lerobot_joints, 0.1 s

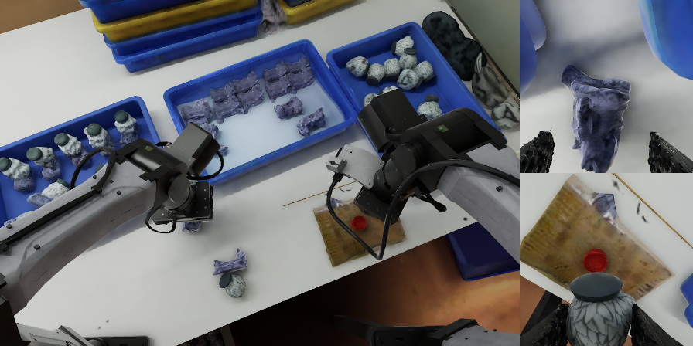R joints 23 91 74 -73 0 -34, 256 -203 124, 0 0 -100, 83 -56 0, 40. L joints -33 102 68 -55 0 -37, 262 139 47, 0 0 -100, 6 -100 0, 61. Camera 103 2 702, 35 -1 -94, -2 -100 0
{"right_j1.pos": 22.6, "right_j2.pos": 91.2, "right_j3.pos": 74.0, "right_j4.pos": -72.6, "right_j5.pos": 0.0, "right_j6.pos": -33.8, "right_grip.pos": 43, "left_j1.pos": -33.3, "left_j2.pos": 102.3, "left_j3.pos": 68.1, "left_j4.pos": -55.4, "left_j5.pos": -0.1, "left_j6.pos": -37.0, "left_grip.pos": 65}

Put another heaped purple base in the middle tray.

{"right_j1.pos": 16.3, "right_j2.pos": 93.3, "right_j3.pos": 76.0, "right_j4.pos": -72.5, "right_j5.pos": 0.0, "right_j6.pos": -41.8, "right_grip.pos": 36, "left_j1.pos": -33.2, "left_j2.pos": 103.4, "left_j3.pos": 65.3, "left_j4.pos": -52.1, "left_j5.pos": -0.4, "left_j6.pos": -37.2, "left_grip.pos": 64}
